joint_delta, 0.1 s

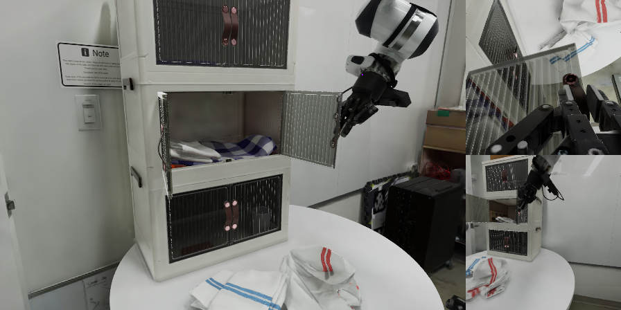R joints -25 9 -8 -110 35 104 -122, 530 -171 410, 15 56 -82, -97 24 -1, 20. Camera 48 490 524, 82 -53 -23, -55 -84 0

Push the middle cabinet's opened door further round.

R495496500495502499492531
